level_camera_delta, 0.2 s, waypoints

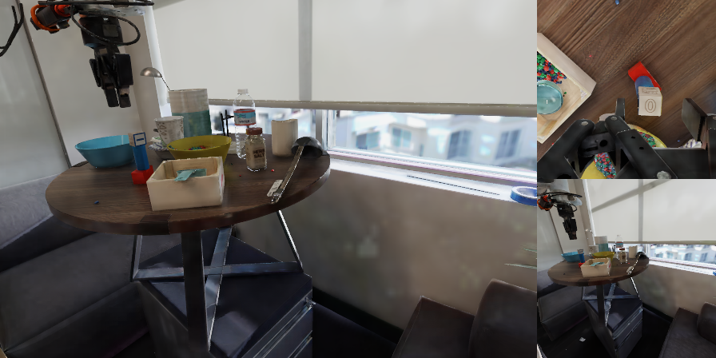R -331 50 639, 2 100 -1, -77 2 64, 56. Camera 240, -2 36 93, 100 5 0

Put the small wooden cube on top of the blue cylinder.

R497497502501499502499
